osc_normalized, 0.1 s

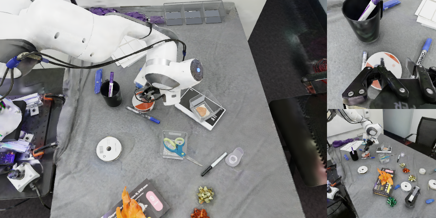R 561 104 67, -54 31 -78, 51 86 -1, 54. Camera 609 -408 894, 3 45 -89, 100 -7 0

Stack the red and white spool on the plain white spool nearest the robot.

[0.001, 0.000, -0.021, 0.000, 0.000, 0.000, -0.22]
